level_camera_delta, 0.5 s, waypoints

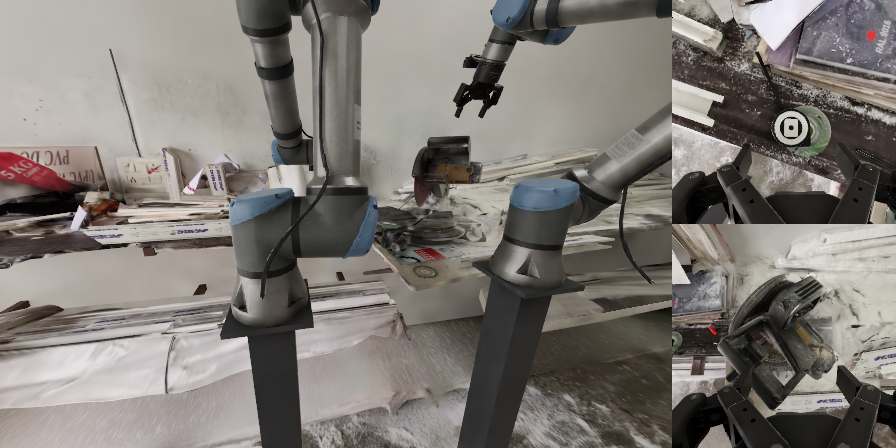R 466 -107 925, -8 89 46, 98 0 18, 87. L -53 226 938, -18 94 30, 86 0 51, 87. Camera 312, 0 29 96, 100 1 0

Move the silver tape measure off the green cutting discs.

L496521506500500500499
